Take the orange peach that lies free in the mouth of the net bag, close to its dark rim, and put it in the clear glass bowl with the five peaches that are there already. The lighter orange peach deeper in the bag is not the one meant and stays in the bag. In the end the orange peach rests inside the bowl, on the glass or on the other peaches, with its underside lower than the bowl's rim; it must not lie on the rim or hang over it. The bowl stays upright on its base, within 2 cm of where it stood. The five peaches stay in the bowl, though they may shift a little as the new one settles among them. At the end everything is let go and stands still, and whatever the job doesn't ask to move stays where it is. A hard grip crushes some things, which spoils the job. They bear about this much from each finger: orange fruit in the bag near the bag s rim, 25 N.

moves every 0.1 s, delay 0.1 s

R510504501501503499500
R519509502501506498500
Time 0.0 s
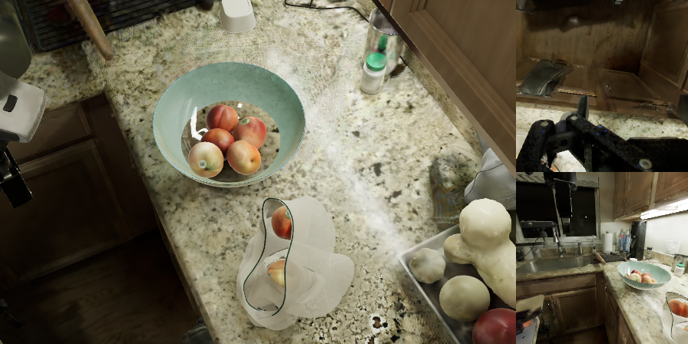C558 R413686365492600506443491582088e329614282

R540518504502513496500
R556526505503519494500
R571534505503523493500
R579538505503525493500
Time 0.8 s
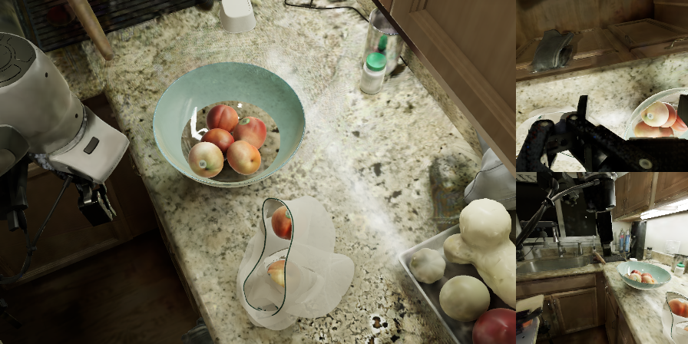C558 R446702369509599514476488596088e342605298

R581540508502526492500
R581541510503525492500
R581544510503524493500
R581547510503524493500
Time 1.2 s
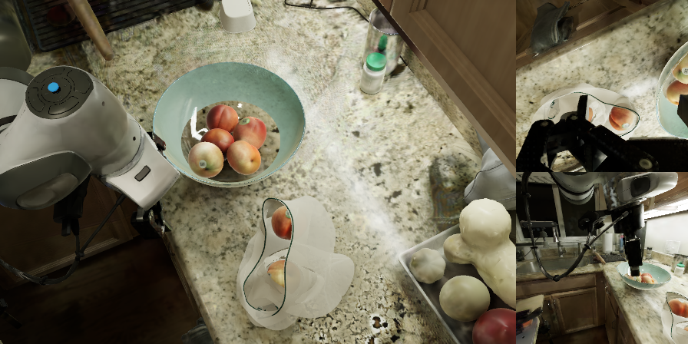C558 R468714370522597514501486599088e360602310

R578547510503523493500
R575546511503521493500
R562538510503517495500
R550530509503514496500
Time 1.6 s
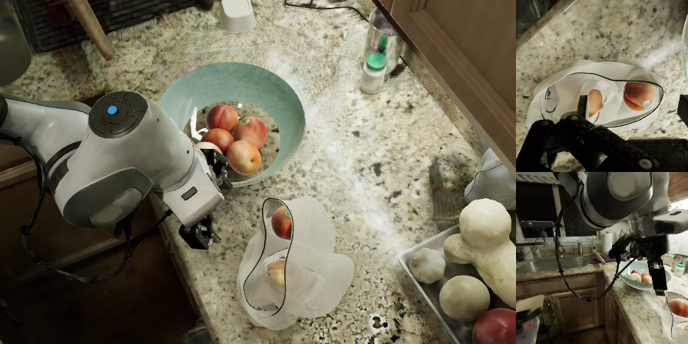C558 R488728372531594510522482596088e381604321

R534516506502509497500
R522505503501505497500
R513497501501503497500
R508494501
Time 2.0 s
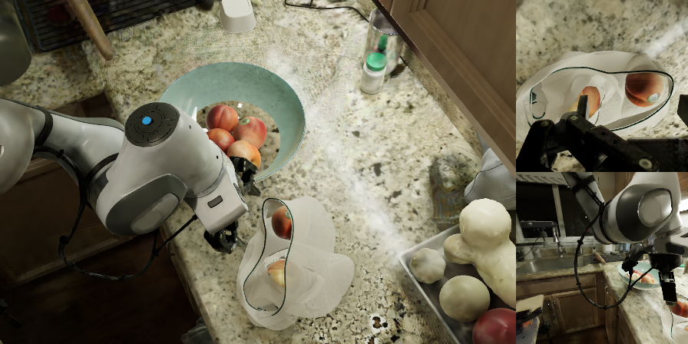C558 R497736374533594509530480593088e392609325

R506494500
R505495500
R504496500
R502497500
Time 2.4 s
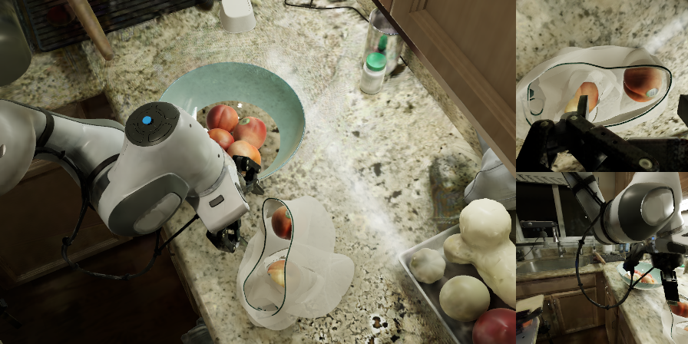C558 R498735374535593509531479593088e393609325

hold
hold
hold
hold
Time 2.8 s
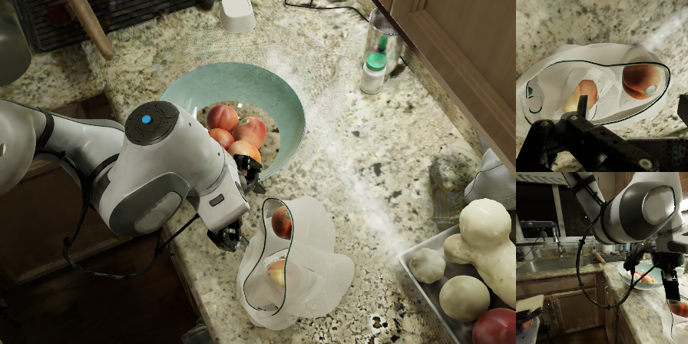C558 R499734374536593509531479593088e393609326

hold
R504506501500500501500
R508512503501500501500
R517524506503500502500
R526536509504500503500
R530543511504499503500
R532545513504499503500
R528540515504499502500
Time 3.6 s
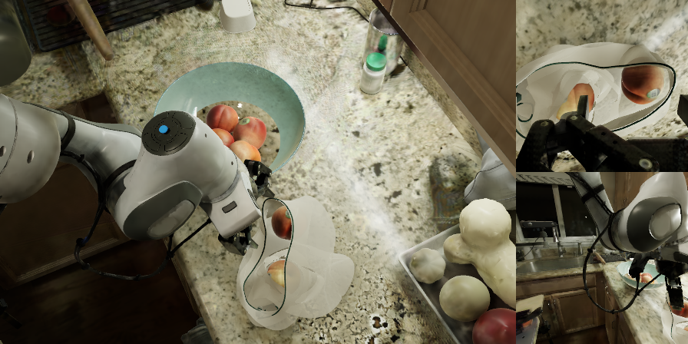C558 R504741375534593511532478592088e400613328

R524534516503499502500
R521529516502499501500
R518526516
R517525517
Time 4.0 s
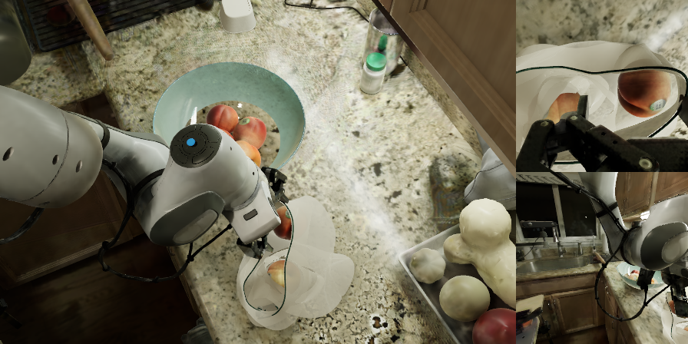C558 R510750378534593512532477592088e409620331

R517526517
R516526516
R516525515
R513520511
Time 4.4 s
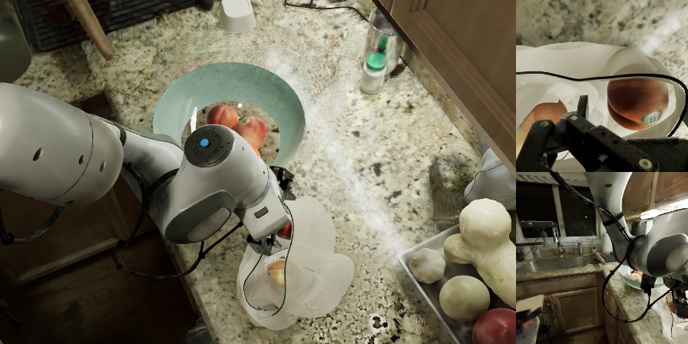C558 R513756382533593513531476592088e414624334

R509514507
R506509504
R504506502
R503505502
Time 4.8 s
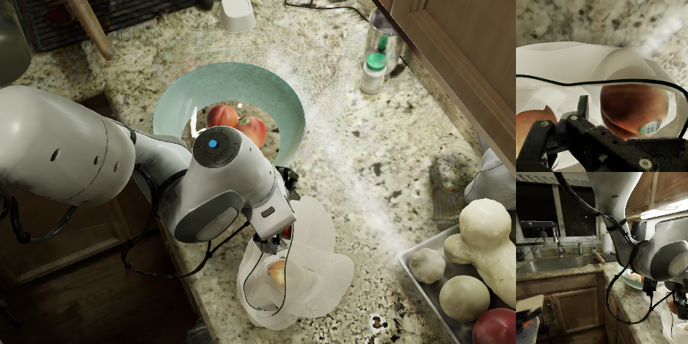C558 R516759384534593513530477592088e416627336

R502505502
R501506502
R501505502
R501503502
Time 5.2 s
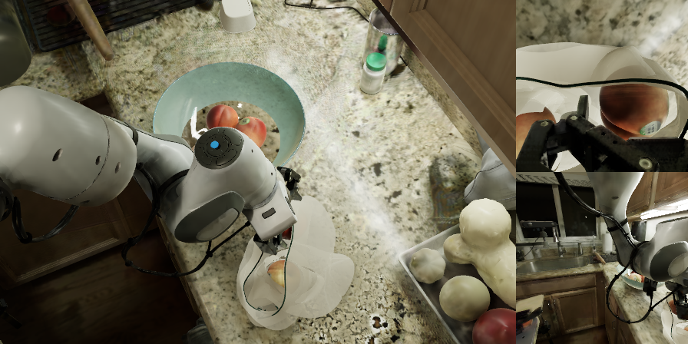C558 R516759384533593513532476591088e417628336

hold
hold
hold
hold
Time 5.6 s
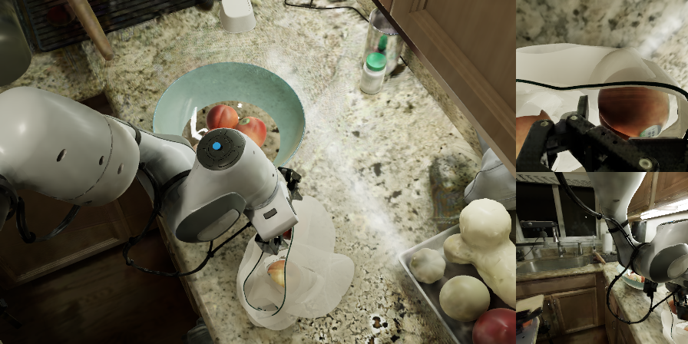C558 R516760385533593513532476592088e417629337

hold
hold
R499499499500500501469
R499499499500500501469
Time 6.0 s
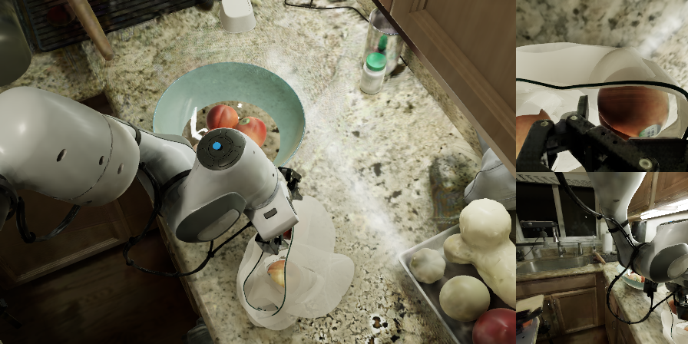C558 R517760385533593513532476592088e417629337

R499499499500500501471
R499499499500500501488
R498501499
R498501499
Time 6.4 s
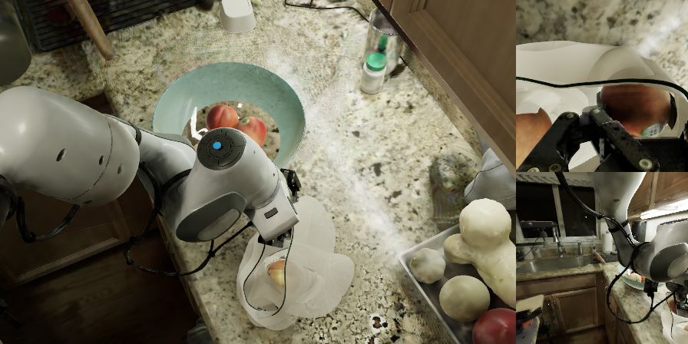C558 R517760385533593514531475592058e417629336

R498501499
R498501499
R498500499
R498500499
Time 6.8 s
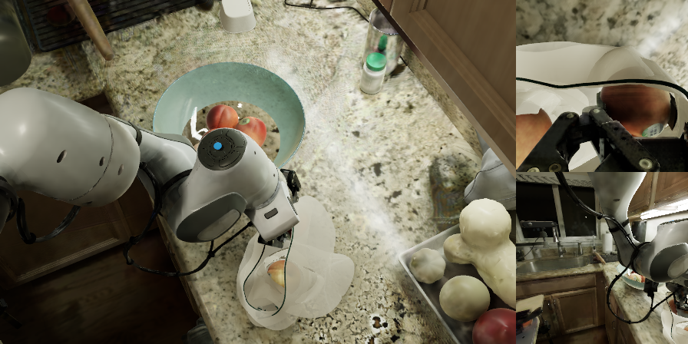C558 R517760385533593514532475592058e417629336

R498500499
R496493500
R495486501
R492478503
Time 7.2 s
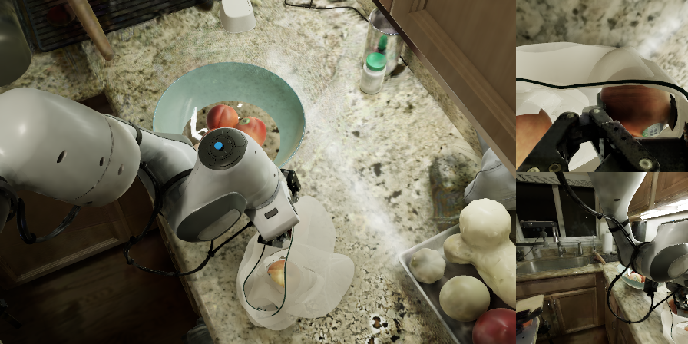C558 R516760385532594514532476592058e417628336

R490471504
R486462504
R481456504
R477452503
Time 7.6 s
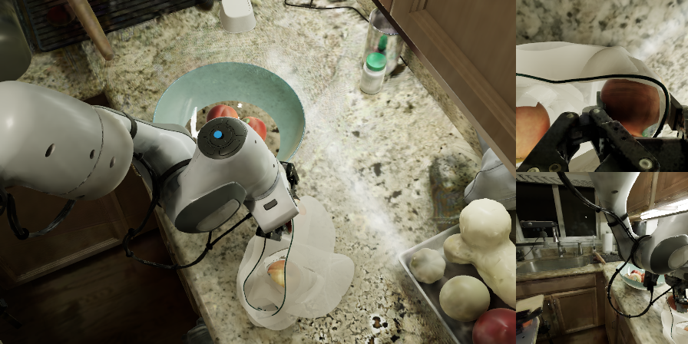C558 R515755386531594513531476592058e414626335

R474450503
R475442504499500497500
R477436505497499496500
R473435514495498497500
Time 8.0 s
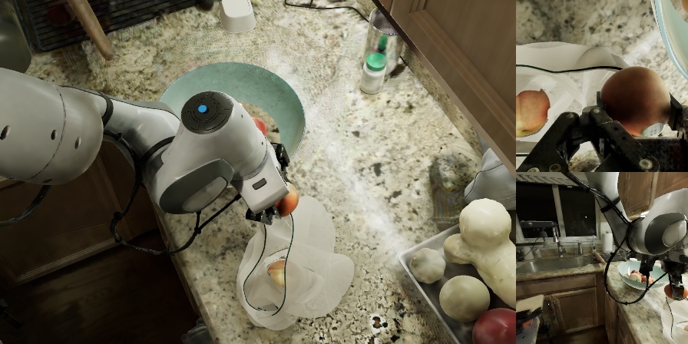C558 R510742389531594513529477593058e406618333

R468437522494496497500
R459449536493494499500
R453461545493492500500
R450475552493491501500
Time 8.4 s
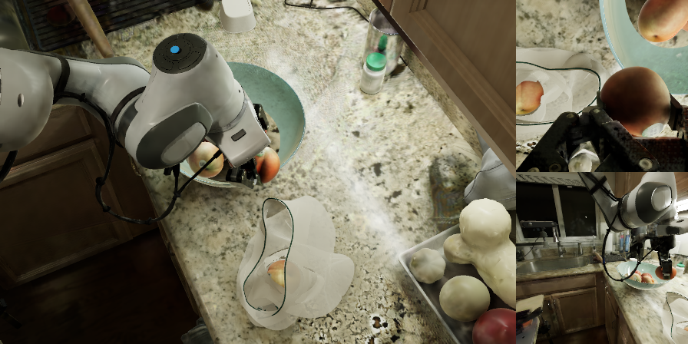C558 R500727398529595510523483596058e396612333

R451484557493490501500
R455493558493490500500
R458500558492490499500
R464508555492491498500
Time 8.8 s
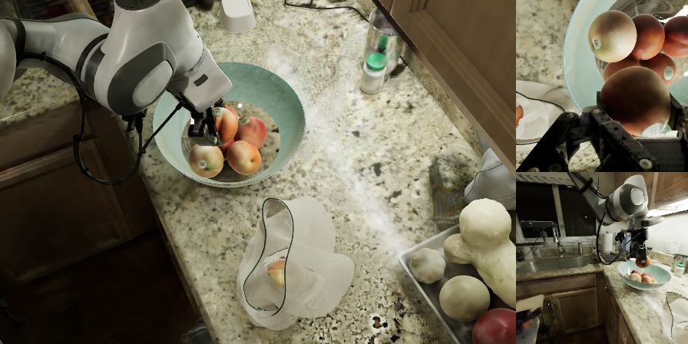C558 R482723415523597506511491599058e390611336

R469516555492492498500
R480519546494494497500
R490518538496496497500
R502511524498499496500
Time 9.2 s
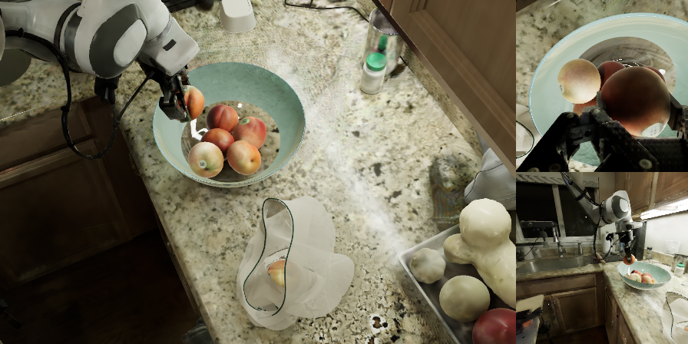C558 R467728429521598501500498600058e390613341

R510504513499500496500
R513498507499501496500
R513495505499502496500
R512495504500502495500
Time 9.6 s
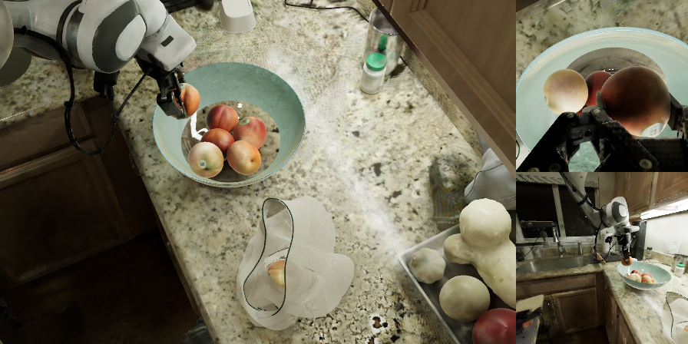C558 R466731433520598500498500600058e391615345

R512496505500501495500
R509498504500501496500
R506500504
R504501504
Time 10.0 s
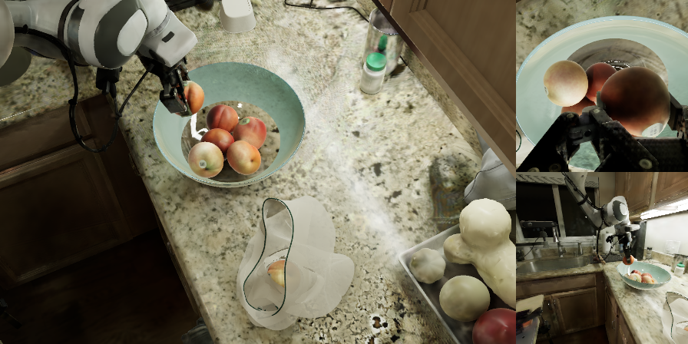C558 R468729433523597499499501600058e392615345

R501501503
R500500502
hold
hold
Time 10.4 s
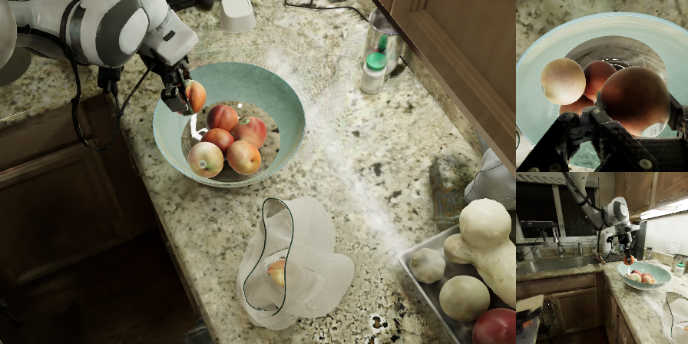C558 R469730434524597499499501600058e392616346

hold
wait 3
R499507500
R499514501
R499527503
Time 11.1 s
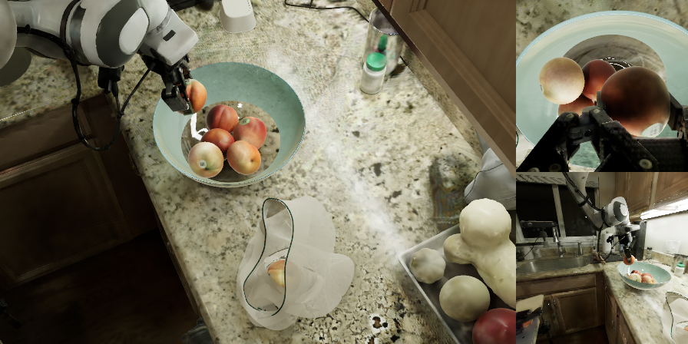C558 R469730434524597500499500600058e392616346

R498539504
R498543504
R498543503
R498537502
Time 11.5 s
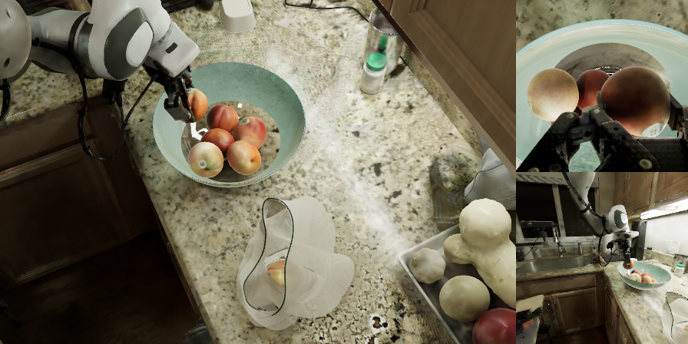C558 R469739436525597500499500600058e395619349

R499531501
R500525500
R500522500
R500515500
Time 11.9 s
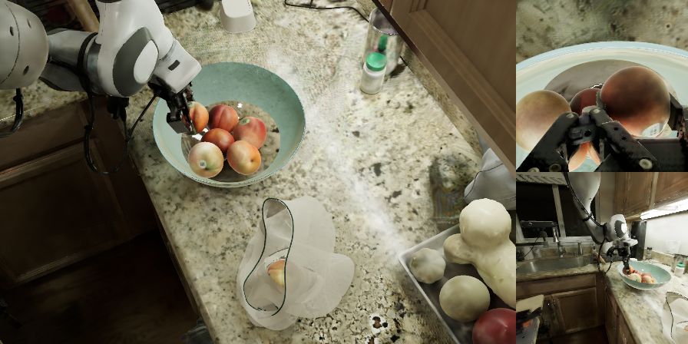C558 R469749436524597500499501600058e398623353

R500509500
R500504501499501500518
R499502501499501500518
R499502501499500500516
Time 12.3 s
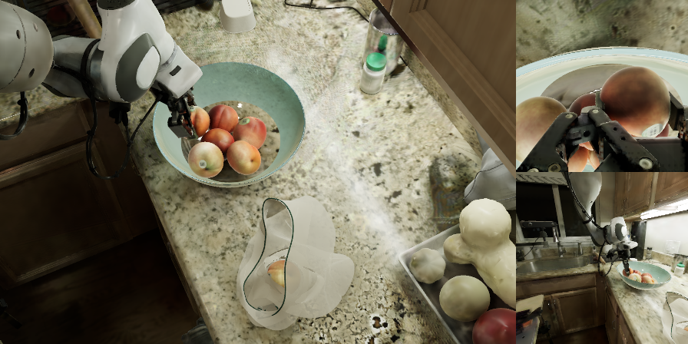C558 R469752436524597500499500600066e398624354

R500502500
R501502498
R501502498
R501501498
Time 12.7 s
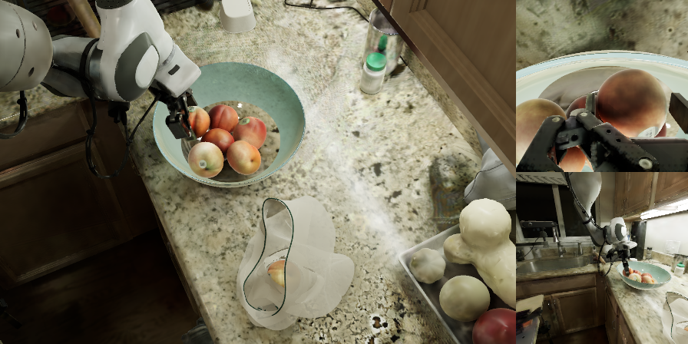C558 R469752436525597500499501600076e398624354

hold
hold
hold
hold
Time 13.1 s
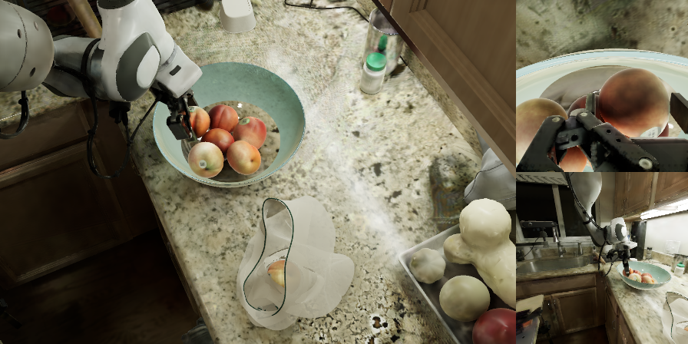C558 R469752436525597499499501600076e398625355

R497489500
R494479500
R489460500
R483443499
R477427497501500501513
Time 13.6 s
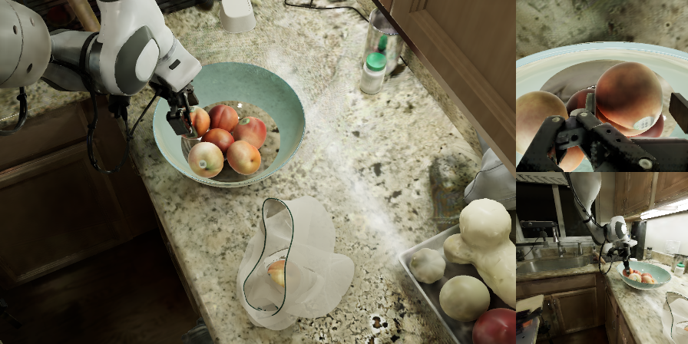C558 R469748437525597498499502600076e397623354

R473419495501500502513
R473429493501500503512
R475443492501499503500
R480467492501499503500
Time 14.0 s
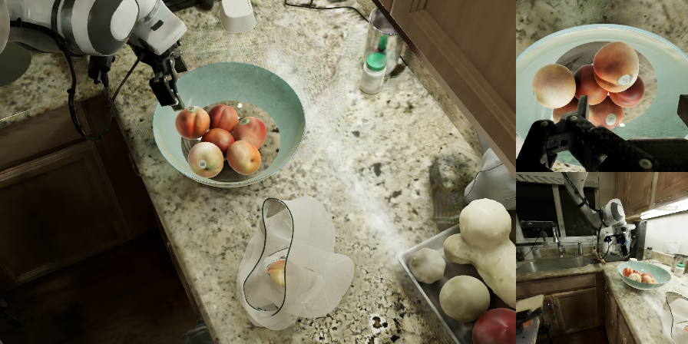C558 R465726438527596498501502600088e390616347

R485486492501498503500
R487498492501498504500
R488502492501498504500
R489501493501498504500
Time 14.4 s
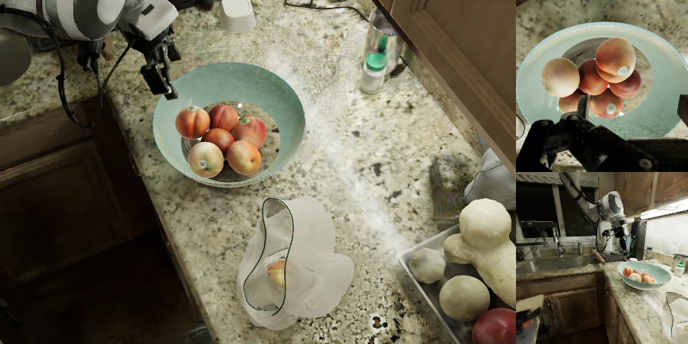C558 R464721438527596498501502600088e387613345

R489500494501498504500
R492498495501499503500
R495496495
R497496496
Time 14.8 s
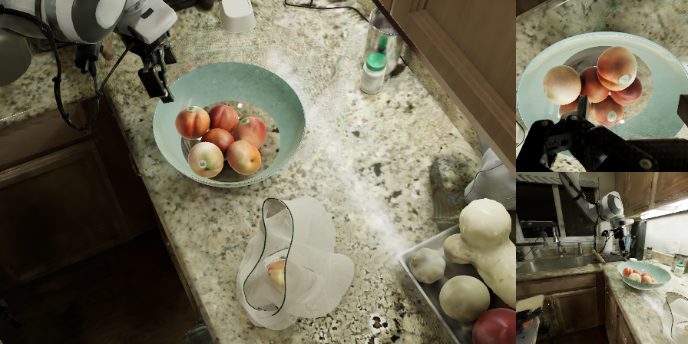C558 R461722437524597498500502600088e387613344

R499497497
R499499500
R500501502
R500502503
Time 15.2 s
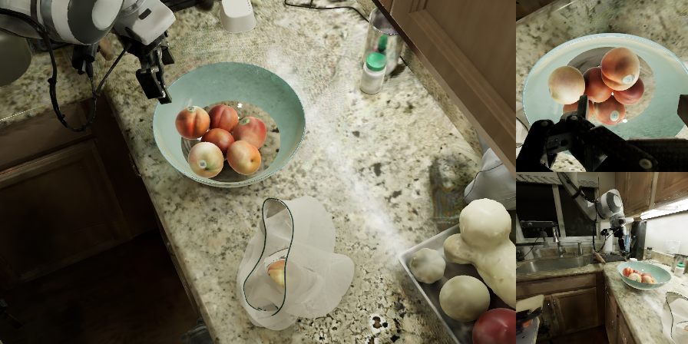C558 R461720436524597498500502600088e386612343

R501502503
R502502502
R502502502
R502502502
R501502502
R501502502
R501502502
R501502502
R501502502
R501502502
R501502502
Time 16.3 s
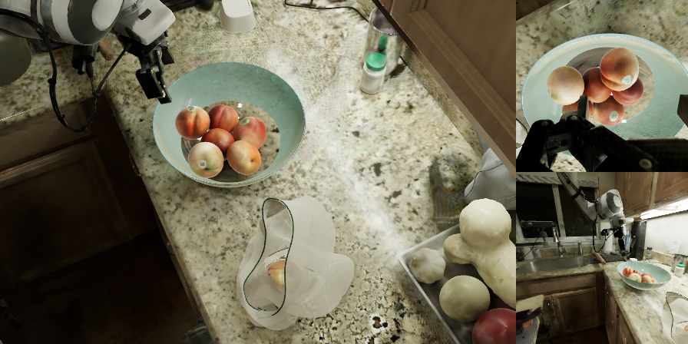C558 R461720436524597499500501600088e386612343

hold
hold
hold
R501498501
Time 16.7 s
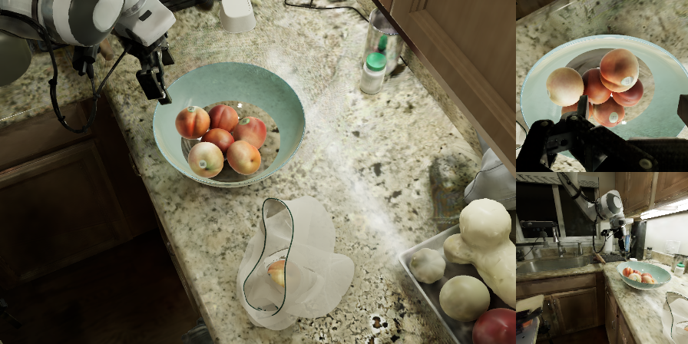C558 R461721436524597499500501600088e386612343

R501498501
R501498501
hold
hold
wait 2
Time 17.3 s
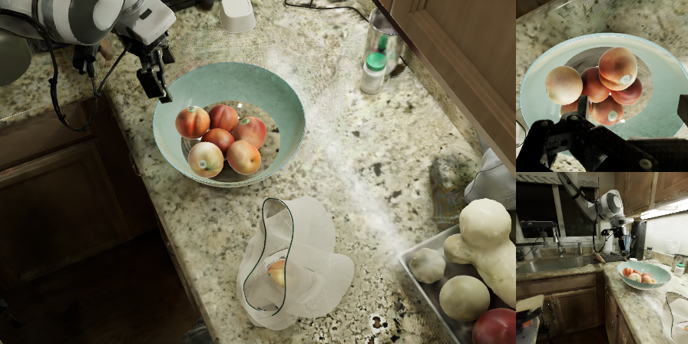C558 R461721436524597499500501600088e386612343

hold
hold
hold
hold
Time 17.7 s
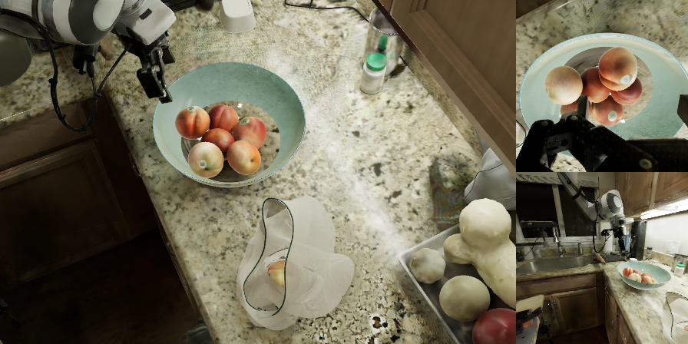C558 R461721436524597499500501600088e386612343

hold
hold
hold
hold
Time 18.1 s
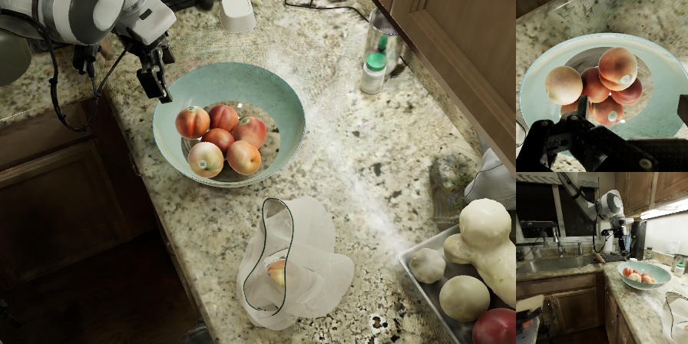C558 R461721436524597499500501600088e386612343

done
